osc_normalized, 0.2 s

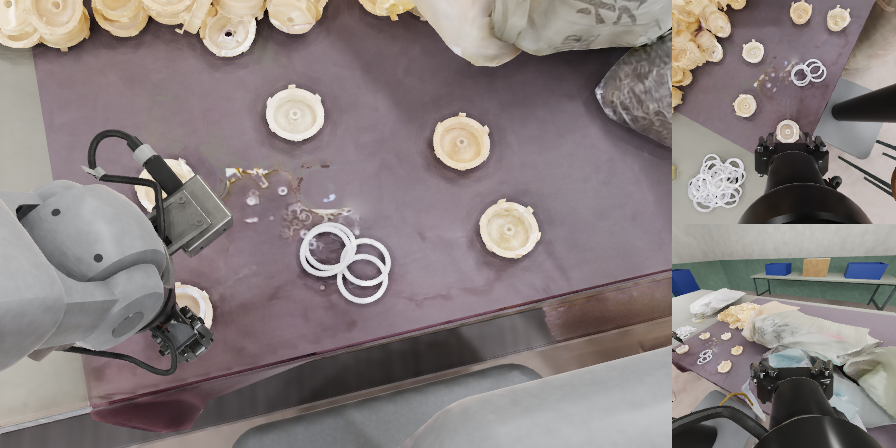R 300 -428 234, 73 34 -59, 41 -91 -2, 88. L 275 235 30, 12 -12 -98, -89 -45 -6, 59. Camera 49 193 844, 32 -14 -94, -25 -97 6

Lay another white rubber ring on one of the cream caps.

[0.000, 0.000, 0.000, 0.000, 0.000, 0.000, -1.00, 0.000, 0.000, 0.000, 0.000, 0.000, 0.000, -0.37]
